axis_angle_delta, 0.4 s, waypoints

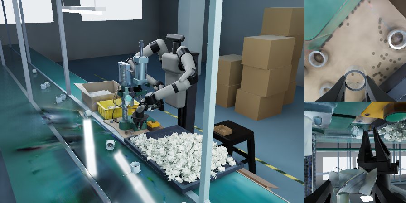R 299 108 142, 86 20 -47, -23 97 1, 41. L 433 180 59, -8 -20 -98, -64 76 -10, 20. Camera 1281 1545 823, -54 -77 -34, -82 57 0

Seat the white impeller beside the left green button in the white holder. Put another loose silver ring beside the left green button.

right position: 2.7 -5.9 0.9; rotation: -0.60 -0.22 0.77 0.9; gripper: 3.6
left position: -4.1 2.5 0.9; rotation: 0.00 0.17 0.98 12.1; gripper: 1.6
